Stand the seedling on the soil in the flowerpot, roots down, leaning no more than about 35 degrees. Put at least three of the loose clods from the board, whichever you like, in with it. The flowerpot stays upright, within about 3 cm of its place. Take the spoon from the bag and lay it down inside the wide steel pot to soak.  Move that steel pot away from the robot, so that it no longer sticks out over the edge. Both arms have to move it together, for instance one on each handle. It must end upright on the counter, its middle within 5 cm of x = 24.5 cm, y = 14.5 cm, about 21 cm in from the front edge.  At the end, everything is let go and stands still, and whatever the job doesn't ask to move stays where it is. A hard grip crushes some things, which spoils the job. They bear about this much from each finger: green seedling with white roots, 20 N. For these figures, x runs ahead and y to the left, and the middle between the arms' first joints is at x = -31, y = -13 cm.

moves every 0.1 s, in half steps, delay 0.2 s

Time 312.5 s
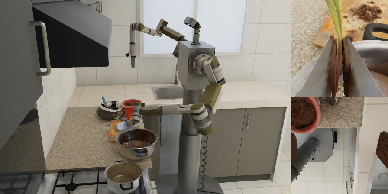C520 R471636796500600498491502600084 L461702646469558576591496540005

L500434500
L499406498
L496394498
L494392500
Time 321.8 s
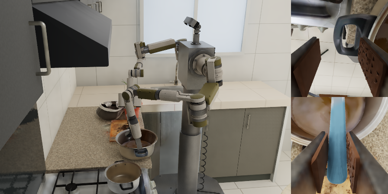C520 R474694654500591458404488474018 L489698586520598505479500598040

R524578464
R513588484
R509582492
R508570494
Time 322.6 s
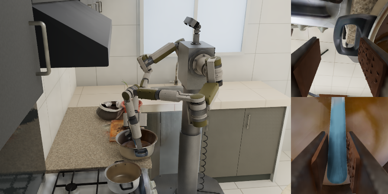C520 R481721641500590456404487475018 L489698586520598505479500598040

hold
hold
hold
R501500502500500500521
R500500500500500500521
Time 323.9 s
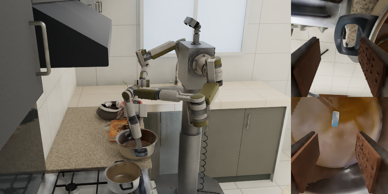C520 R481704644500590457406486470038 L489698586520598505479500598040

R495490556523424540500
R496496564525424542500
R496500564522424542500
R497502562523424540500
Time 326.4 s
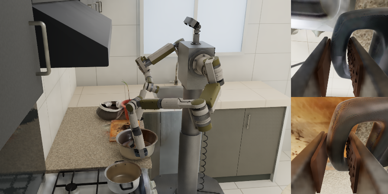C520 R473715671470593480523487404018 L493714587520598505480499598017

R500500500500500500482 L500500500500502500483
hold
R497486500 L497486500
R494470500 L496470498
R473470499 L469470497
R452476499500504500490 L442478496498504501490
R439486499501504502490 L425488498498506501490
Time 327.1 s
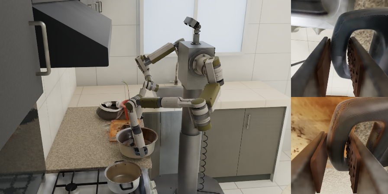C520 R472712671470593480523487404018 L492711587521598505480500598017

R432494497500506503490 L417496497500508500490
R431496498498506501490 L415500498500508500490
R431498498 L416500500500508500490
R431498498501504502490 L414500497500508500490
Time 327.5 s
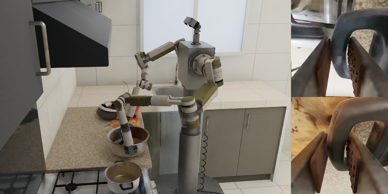C520 R462710671469593481519486403018 L479709586520598504483500598017

R432498497501506502490 L415500498501508502490
R451506497 L436508501501506502490
R465516498 L454516502
R483522499 L477522501
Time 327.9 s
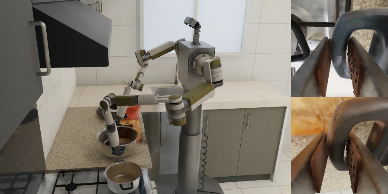C520 R446710670468593482515486402018 L459710584520598503487500599017

R494524500 L494524502
R500520500 L499520498
R500512500 L499510498
R498504501 L500504500
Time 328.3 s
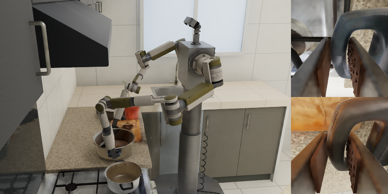C520 R442715670468593482514486402018 L455714585520598503487500599017

hold
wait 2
R500500500503500500514 L499500498500502500514
R500500500502500499511 L499500498500502500511
R507482502 L494480500
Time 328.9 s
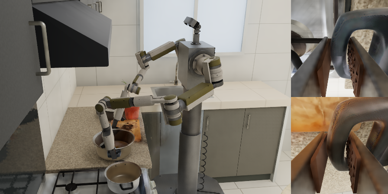C520 R442715670468593482515487402022 L454714584520598503488500599021

R512464508 L493460501
R517440514 L486436502
R523422518 L481418505
R514416530 L481434542501518502500
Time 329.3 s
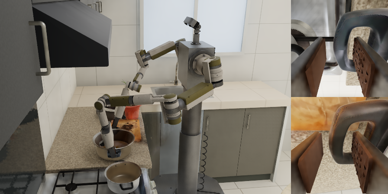C520 R444710671468593483515487402030 L453709584520598502489500599028

R508414543 L485458578504536505500
R495408569 L490482616505548506500
R483400592 L492496637505558506500
R481400599 L493500644505560506500
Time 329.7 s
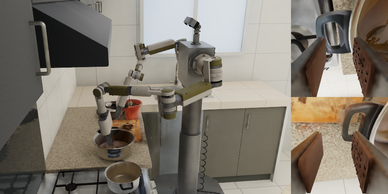C520 R448692679469593482516487402030 L450697595518598500506498600028

R474398606 L494502646505558506500
R479402609 L494502649505560506500
R478404610 L494500646506560508500
R481412615 L494502646506558508500
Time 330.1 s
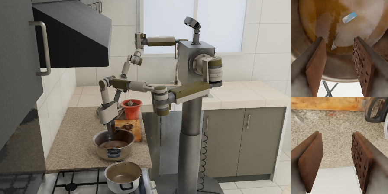C520 R445672700469593482516487402030 L448696625513599497550496587028

R487416618 L496502644505558506500
R493424623503502497540 L497504649505560506500
R499432623505500491540 L497506646505562506500
R501440622507500486533 L501518629505554506500
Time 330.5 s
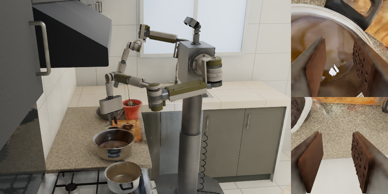C520 R443654725469594483516487402040 L446697656506600497583497556028

R506448623508502485515 L503530612504542505500
R509454623510502484500 L507554593503532503500
R512458623509500482500 L510574575503526503500
R515462623507498484500 L512578552503518500500
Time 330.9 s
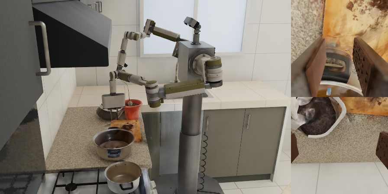C520 R445642751480597489517493402084 L445702682500600499598500521028

R516464625508500485500 L507574528500508500500
R515466621508500485500 L507560515
R515468618507500484500 L504550505
R511476582504502489500 L504526505
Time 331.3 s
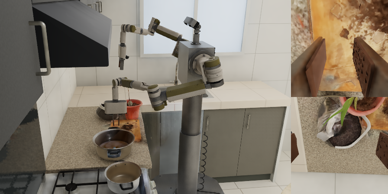C520 R449635778493600496519498402084 L447718691499600500599501510028

R507484549503502495500 L501506502
R504492523
hold
hold
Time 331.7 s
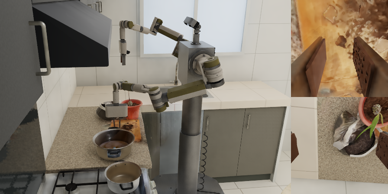C520 R452631794500600500519500402084 L448723692500600500599500510028

hold
L500510500
L500522500
L500520500
L503518500
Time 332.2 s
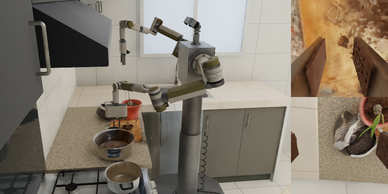C520 R452630795500600500519500402084 L447724692499600499600501510028

L501512502
L500508500
hold
hold
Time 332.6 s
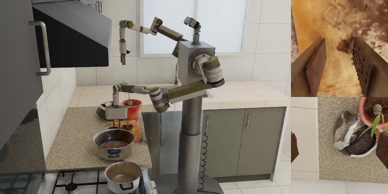C520 R452630795500600500519500402084 L447727692499600499600501510028

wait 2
L500504500
L500508500
L500508500
L500506500
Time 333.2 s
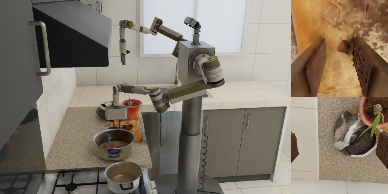C520 R452630795500600500519500402084 L447728692499600499600501510028

L501504502500500500472
L501504502500500500472
L506504500502500499493
L500500500500500500500
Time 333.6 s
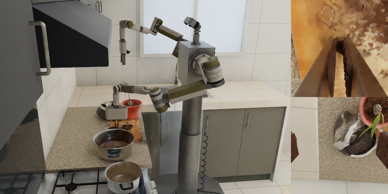C520 R452630795500600500519500402084 L447728693499600499600501509007

L500500500500500500500
hold
hold
hold
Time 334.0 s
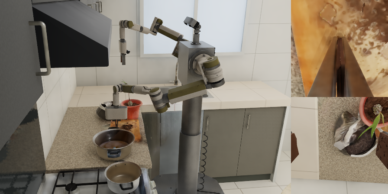C520 R452630795500600500519500402084 L447727692499600500600502509000

L500496500
L500490500
L500490500500500500537
L500496500499500498537
L499498498500500500519
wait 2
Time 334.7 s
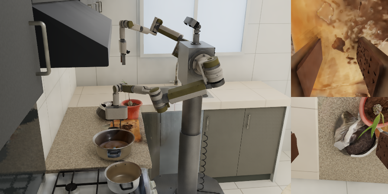C520 R452630795500600500519500402084 L447727692499600500600501509037

hold
hold
hold
hold
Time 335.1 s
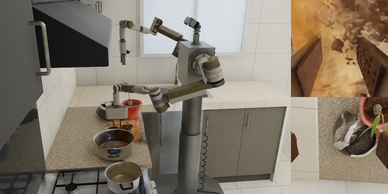C520 R452630795500600500519500402084 L448727693499600500600501509037

L498508501
L497518503
L498516501
L501508502
L501504502500500500463
L500502500500500500463
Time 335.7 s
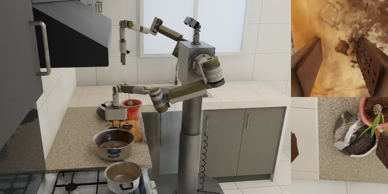C520 R452630795500600500519500402084 L446729692499600500600501510037

L500500500500500500483
L500500500500500500483
L500500500500500500483
hold
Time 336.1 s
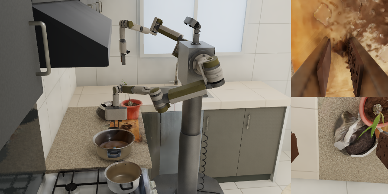C520 R452630795500600500519500402084 L447729693499600500600501510017

L500480500502502499490
L501458502
L502426512514504501490
L505404522524506501490
L522410554524508501490
L534420587525508502490
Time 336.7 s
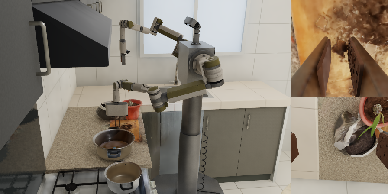C520 R452630795500600500519500402084 L448718696500600507600499507017

L543428605524508501490
L547432609523508499490
L541438612523508502490
L538448611523508502490
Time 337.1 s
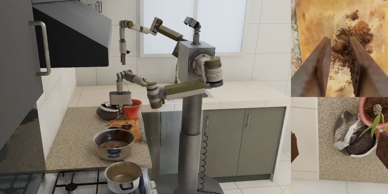C520 R452630795500600500519500402084 L455701714500597526600499501017

L532472609514506501490
L526488609507504499490
L521518584
L516544562503502500490
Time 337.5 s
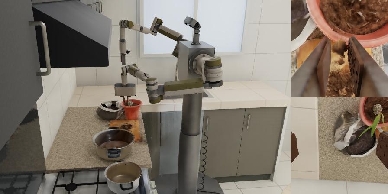C520 R452630795500600500519500402084 L462692738501592538600501497017

L511550535
L506548510
L504524502
L501506502
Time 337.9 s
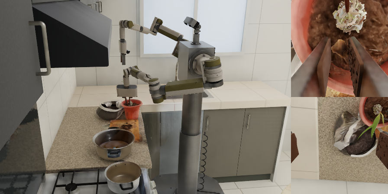C520 R452630795500600500519500402084 L464699748501592540600501496017

hold
hold
hold
hold
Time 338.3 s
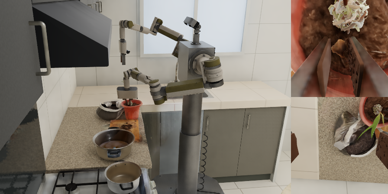C520 R452630795500600500519500402084 L465703749502592540600500496017

L499500498500500500514
L499498498500500500512
L502478499
L500460500
L505448472497496500500
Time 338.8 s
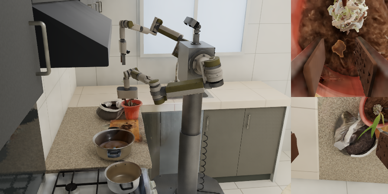C520 R452630795500600500519500402084 L465703749502592540600500496031

L513444444496490498500
L517472408490486498500
L523502384487482497500
L515530378483474496500
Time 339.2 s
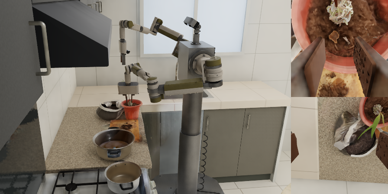C520 R452630795500600500519500402084 L468692741500593538600499501030

L510548374478468492500
L509558383475466492500
L506564383475466492500
L504566392478466492500
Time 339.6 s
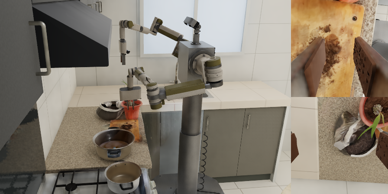C520 R452630795500600500519500402084 L471697718498597526598497519029

L505570397478464492500
L504568434483474496500
L503566463489484496500
L501556483492490496500
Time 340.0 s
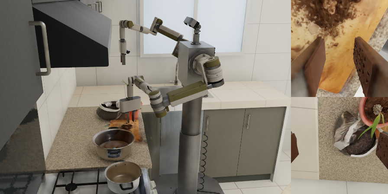C520 R452630795500600500519500402084 L471713693499600506588498547029

L502546496496492498500
L503524500
L502506499
hold
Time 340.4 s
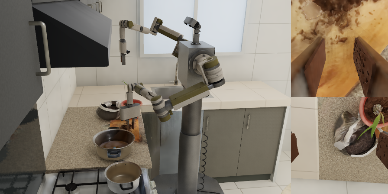C520 R452630795500600500519500402084 L472724689501600501584499553029

hold
L504510502500500500504
L505518503
L505518503
L503518500
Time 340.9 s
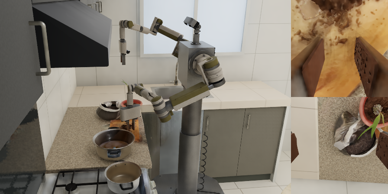C520 R452630795500600500519500402084 L472726689501600501584499554032

L502512499
L503508500
L501504502498500501467
L500500500498502501467
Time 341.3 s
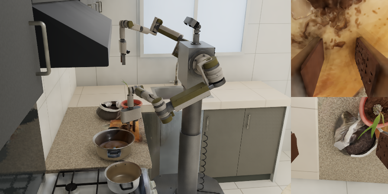C520 R452630795500600500519500402084 L473729689501600501584499554033

L501500502500502500483
L500502500500500500483
L500502500500500500483
hold
L501478502
L501456502503502500490
L500428513512508505490
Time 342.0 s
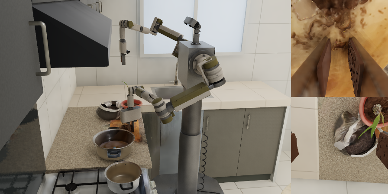C520 R452630795500600500519500402084 L473729689500600500585500553018

L499404524522512510490
L499410561523514512490
L499422595522514513490
L504426614522516510490
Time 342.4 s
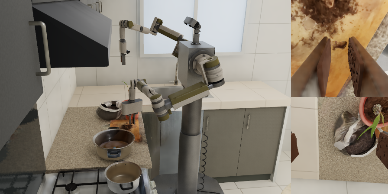C520 R452630795500600500519500402084 L473713695496599512588498547018

L504430620522516510490
L502440621520514512490
L501450622519512510490
L494472614511508507490
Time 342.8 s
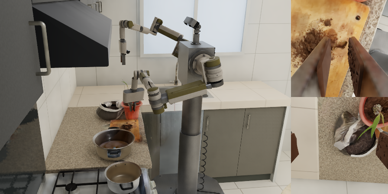C520 R452630795500600500519500402084 L474697719489595529593499537018

L489490611505506503490
L492520590504504502490
L495544562504502502490
L500548534
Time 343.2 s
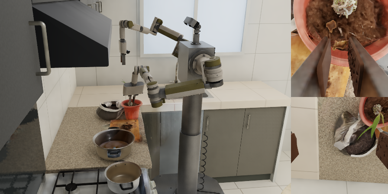C520 R452630795500600500519500402084 L471693743487592537595501532018

L502546509
L504528502
L503506500
L500500500
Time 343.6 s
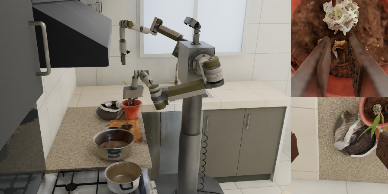C520 R452630795500600500519500402084 L471702749487591539595500532018

hold
L500500500500502500516
L500498500500502500516
L499480498500500500508
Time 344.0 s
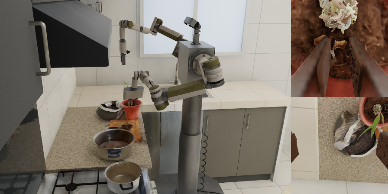C520 R452630795500600500519500402084 L471703749487591539595500531021

L500462500
L498450476497496500500
L496442451495494497500
L493470414492490494500
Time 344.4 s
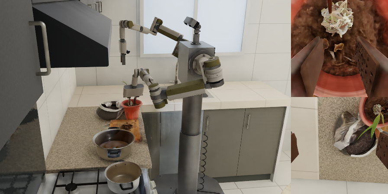C520 R452630795500600500519500402084 L471697749487591539595500531033

L492500387489486493500
L495528379484478490500
L498544382481472487500
L501560387480470485500
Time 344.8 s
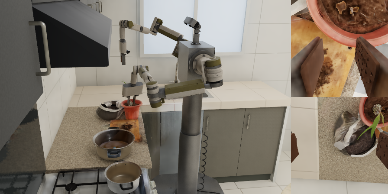C520 R452630795500600500519500402084 L470693730488595530591498541033

L503568391477468485500
L504570405479470484500
L503570417480472485500
L502568443487478490500
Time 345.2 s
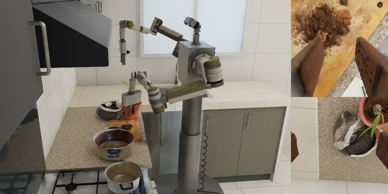C520 R452630795500600500519500402084 L471706706494599512579497561033

L504566471492488494500
L503554485493492495500
L502544496496494495500
L501522502
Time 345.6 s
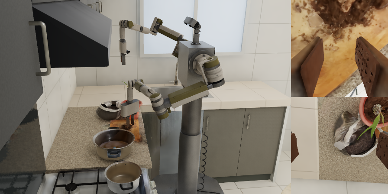C520 R452630795500600500519500402084 L471719694499600503569499572033

L501506502
hold
hold
hold
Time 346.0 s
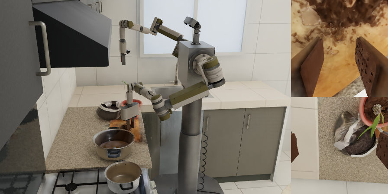C520 R452630795500600500519500402084 L471725694501600501567499574033

L504508499
L507518499
L506520500
L504518499
L502512499
L500508500
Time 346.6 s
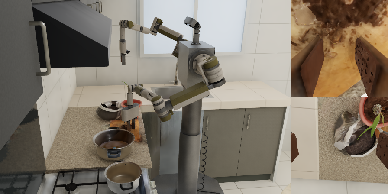C520 R452630795500600500519500402084 L472728694501600501568499574033

L500504500500500500467
L501502502500500500467
L501502502500500500479
L503500500500500500479
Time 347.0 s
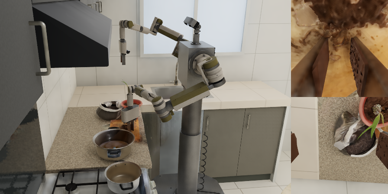C520 R452630795500600500519500402084 L472729693500600500567500574022

L503500500500500500479
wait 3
L501480502503502500490
L500458500504502502490
L499426511509504511490
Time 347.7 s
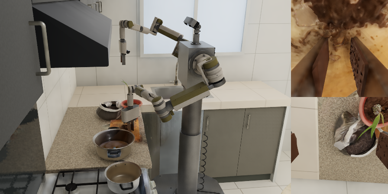C520 R452630795500600500519500402084 L473728694500600501568499573022

L501402523516508516490
L513406562518512519490
L516420594520512520490
L523424614520512517490
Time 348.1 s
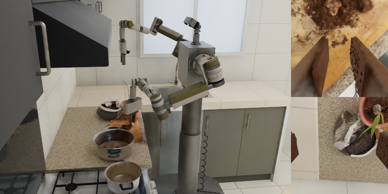C520 R452630795500600500519500402084 L473712699492599510571499570022

L525430617517510517490
L515442618514510517490
L511454622514510514490
L500476615509506508490
